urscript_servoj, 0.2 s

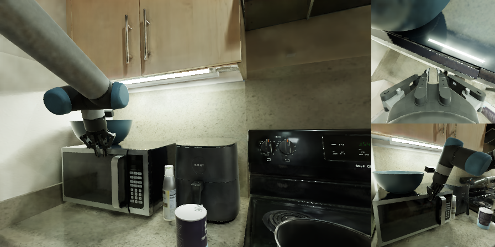R joints -166 -82 103 -133 -86 -10, 554 299 216, 34 16 -93, 42 -91 0, 19. Camera 22 -299 326, 92 39 0, 39 -92 -3
servoj([-2.8908, -1.4247, 1.7946, -2.3167, -1.4995, -0.1679])
rq_move(197)

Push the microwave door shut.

servoj([-2.8894, -1.4200, 1.7904, -2.3175, -1.5043, -0.1556])
rq_move(196)
